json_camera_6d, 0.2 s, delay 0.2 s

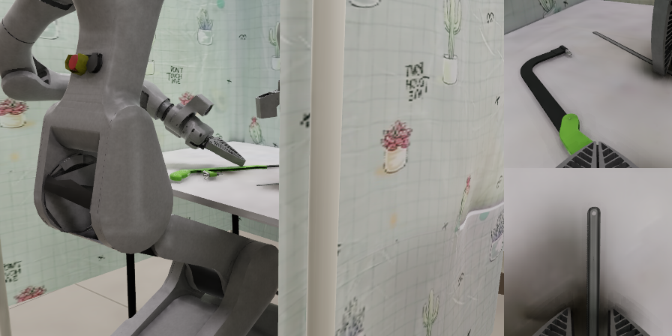R 104 21 1197, 1 98 21, -31 -20 93, 29. L -33 -19 1347, 82 56 -12, -28 21 -93, 0. Camera 288, -1 -98 -21
{"right": {"position": [0.104, 0.021, 1.197], "rotation": [-0.951, 0.070, -0.302, -0.310, -0.196, 0.930], "gripper": 0.029}, "left": {"position": [-0.033, -0.019, 1.347], "rotation": [0.494, -0.803, -0.333, -0.285, 0.212, -0.935], "gripper": 0.000}}

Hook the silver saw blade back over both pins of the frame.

{"right": {"position": [0.103, 0.006, 1.193], "rotation": [-0.949, 0.069, -0.307, -0.315, -0.193, 0.929], "gripper": 0.030}, "left": {"position": [-0.034, -0.017, 1.347], "rotation": [0.499, -0.802, -0.328, -0.283, 0.207, -0.937], "gripper": 0.000}}
